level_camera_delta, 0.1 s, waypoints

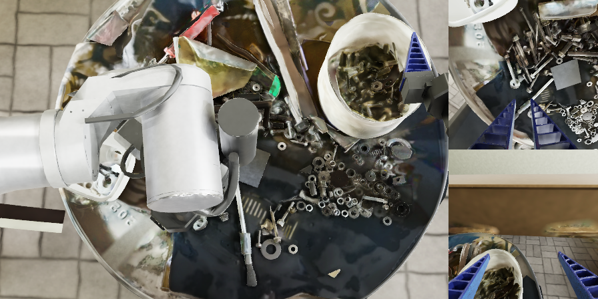R 286 681 327, -6 29 95, 100 0 7, 103. L -29 793 141, 0 100 0, 66 0 75, 24. Camera 879, 0 97 26, 100 0 0

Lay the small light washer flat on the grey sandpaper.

L560520480499494500501
